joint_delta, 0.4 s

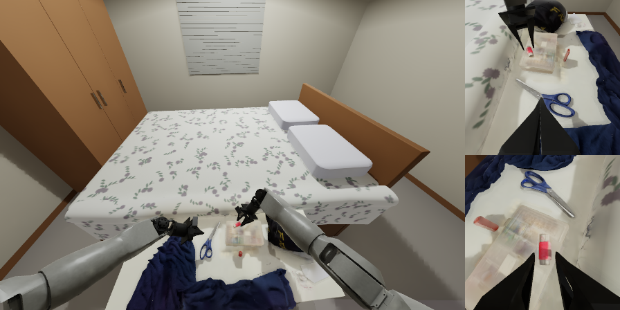R joints -32 -14 47 53 17 11 78, 549 18 50, -32 58 -75, 89 45 -3, 35. L joints 30 60 -70 -87 31 -7 41, 469 218 104, 11 -78 -62, -99 -13 -1, 0. Torso joints -171. Base. Camera 157 61 879, 77 0 -64, -1 -100 0

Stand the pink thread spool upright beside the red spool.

R503501501500499500493494 B500500500
